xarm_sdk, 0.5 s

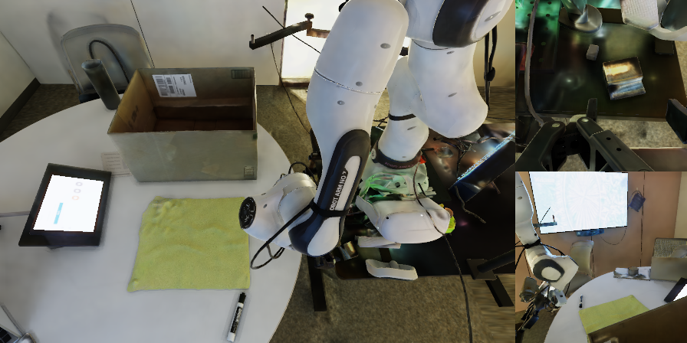R 198 263 88, -71 -5 -71, -7 100 0, 66. Camera 411 536 812, 1 -60 -80, -100 -2 0
arm.set_servo_cartesian([197.5, 263.0, 88.0, -179.8, -45.2, -176.3])
arm.set_gripper_position(651)

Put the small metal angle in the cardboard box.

arm.set_servo_cartesian([172.8, 259.5, 76.6, -180.0, -44.0, -175.9])
arm.set_gripper_position(654)
